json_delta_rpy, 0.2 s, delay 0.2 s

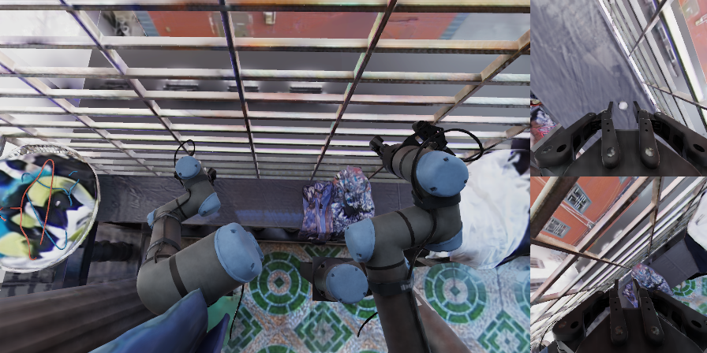R 366 -284 423, 46 3 -89, -57 -76 -32, 30. L 334 281 18, 0 0 -100, 87 -50 0, 40. Camera 76 1 1200, 26 4 -96, 4 -100 -3

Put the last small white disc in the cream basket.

{"left": {"grip": 0.31}}
